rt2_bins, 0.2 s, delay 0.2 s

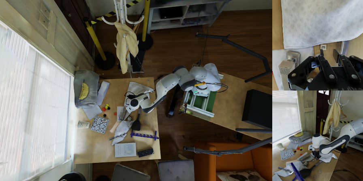R 562 448 47, -2 -2 -100, -97 -23 2, 32. Camera 494 621 1552, 8 -23 -97, -94 -34 0

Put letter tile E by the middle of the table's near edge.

0 128 128 124 128 128 128 162
